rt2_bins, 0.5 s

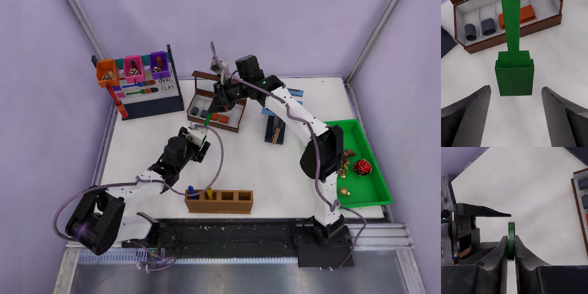R 394 81 256, 12 88 -46, 82 -35 -45, 7. L 332 137 132, 84 -40 -36, -49 -84 -21, 64. Camera -157 29 973, 48 2 -88, 0 -100 -3

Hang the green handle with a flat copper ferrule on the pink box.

0 128 128 128 128 128 128 255 137 124 125 128 127 128 67
